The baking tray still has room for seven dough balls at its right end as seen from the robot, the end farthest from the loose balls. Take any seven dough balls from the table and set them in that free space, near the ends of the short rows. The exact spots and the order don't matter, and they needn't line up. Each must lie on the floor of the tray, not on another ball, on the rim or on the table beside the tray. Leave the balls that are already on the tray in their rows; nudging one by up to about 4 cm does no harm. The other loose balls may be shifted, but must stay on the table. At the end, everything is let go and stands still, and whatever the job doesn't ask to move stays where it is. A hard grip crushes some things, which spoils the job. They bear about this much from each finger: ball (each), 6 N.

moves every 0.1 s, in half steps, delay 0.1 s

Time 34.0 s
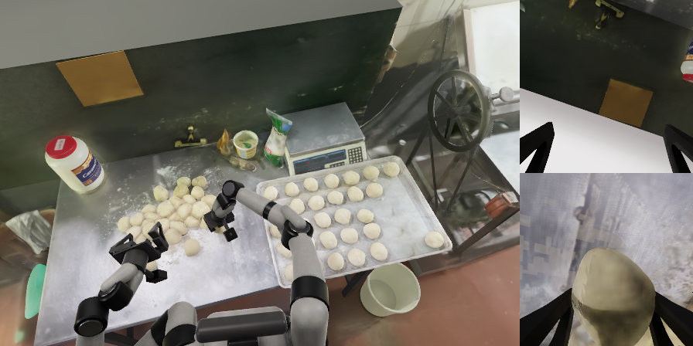C556 R447787381486599503416490447058e518712340 L411697339491537592408532478089e386742245

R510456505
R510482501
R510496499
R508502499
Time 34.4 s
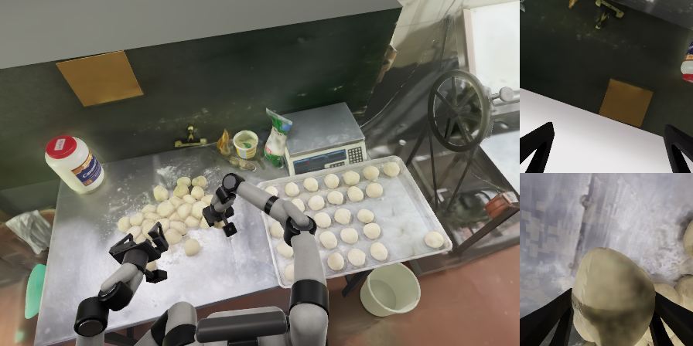C556 R447779382486599504416490447058e519707340 L411697339491537592408532478089e386742245

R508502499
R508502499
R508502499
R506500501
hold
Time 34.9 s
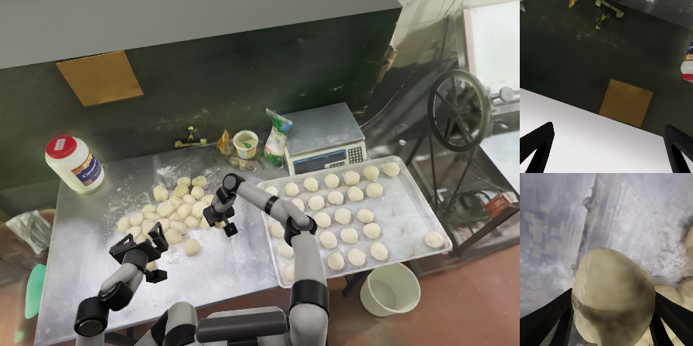C556 R448780382487599504416491447058e520707340 L411697339491537592408532478089e386742245

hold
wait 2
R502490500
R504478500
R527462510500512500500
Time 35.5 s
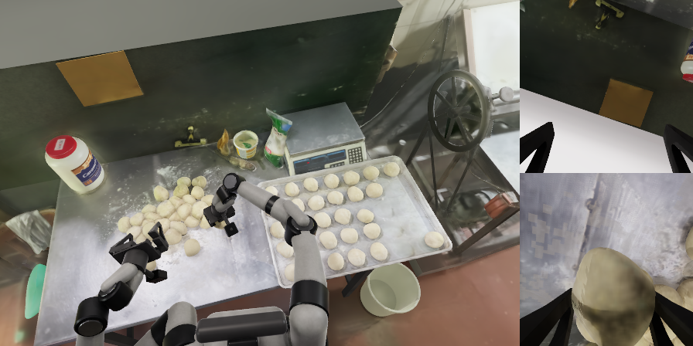C556 R448778382487599504416491447058e521705339 L411697339491537592408532478089e386742245

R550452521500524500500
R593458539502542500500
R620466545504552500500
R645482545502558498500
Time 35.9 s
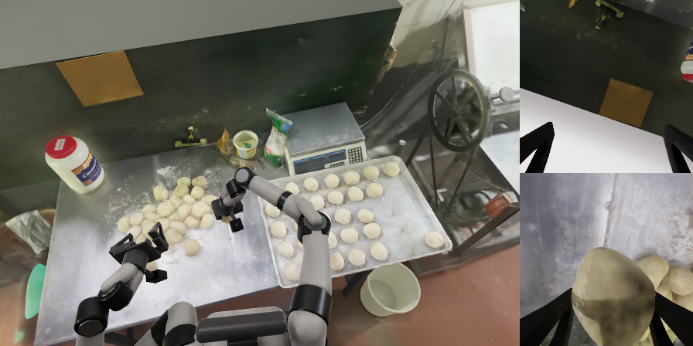C556 R460770385487599505407490463058e531698337 L411697339491537592408532478089e386742245

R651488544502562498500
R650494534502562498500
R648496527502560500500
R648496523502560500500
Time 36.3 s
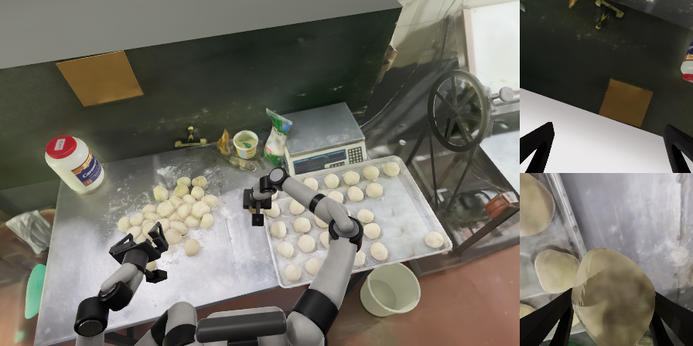C556 R488769392492599510400491505058e549691329 L411697339491537592408532478089e386742245

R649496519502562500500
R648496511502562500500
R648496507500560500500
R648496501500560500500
